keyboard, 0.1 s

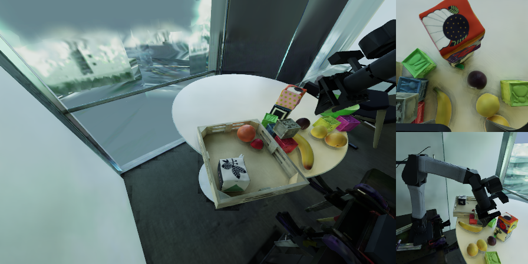R 469 273 367, -10 89 45, 98 0 21, 74. Camera 423, 0 72 69, 100 0 0

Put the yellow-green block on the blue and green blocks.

> d10 f4 w3
